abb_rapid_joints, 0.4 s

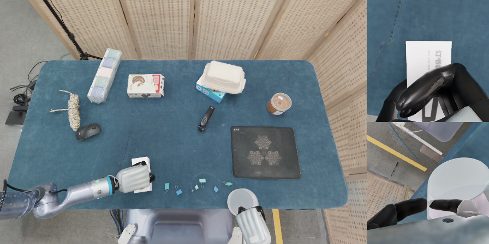R joints -6 -86 -19 -112 -95 83 -95, 158 -273 73, 21 -33 -92, 84 55 -1, 1, tips 5 101 102, -10 110 137, -18 87 88, -34 86 78, -50 86 70. L joints -53 -74 13 -92 108 52 34, 295 133 60, 20 4 -98, 16 -99 0, 53, tips -8 91 121, 4 134 142, 15 84 91, 30 86 78, 46 87 67. Camera 226 -29 851, 34 0 -94, 1 -100 0
T_ROB_R: MoveAbsJ [-6.0,-85.9,-18.7,-112.0,-94.6,82.8,-95.3], vmax, fine, tool0;
T_ROB_R: g_MoveTo 0.9;
T_ROB_R: Set_thumb [5.3,100.7,102.3];
T_ROB_R: Set_index [-9.6,109.5,136.9];
T_ROB_R: Set_middle [-17.6,87.3,87.8];
T_ROB_R: Set_ring [-33.5,86.1,77.9];
T_ROB_R: Set_little [-50.5,85.5,70.0];
T_ROB_L: MoveAbsJ [-53.5,-73.7,13.4,-92.3,108.3,52.0,33.6], vmax, fine, tool0;
T_ROB_L: g_MoveTo 52.8;
T_ROB_L: Set_thumb [-8.2,91.2,121.1];
T_ROB_L: Set_index [4.1,134.3,142.2];
T_ROB_L: Set_middle [15.2,84.3,91.2];
T_ROB_L: Set_ring [29.5,85.5,77.5];
T_ROB_L: Set_little [46.1,87.5,67.1];

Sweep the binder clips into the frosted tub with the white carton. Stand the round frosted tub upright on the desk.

T_ROB_R: MoveAbsJ [-9.7,-87.7,-21.9,-109.7,-98.8,84.7,-96.1], vmax, fine, tool0;
T_ROB_R: g_MoveTo 0.0;
T_ROB_R: Set_thumb [5.2,100.7,102.6];
T_ROB_R: Set_index [-9.6,109.6,136.9];
T_ROB_L: MoveAbsJ [-54.8,-74.3,14.5,-93.9,111.0,51.8,34.3], vmax, fine, tool0;
T_ROB_L: g_MoveTo 7.3;
T_ROB_L: Set_thumb [-8.2,90.6,121.8];
T_ROB_L: Set_index [4.0,134.5,142.2];
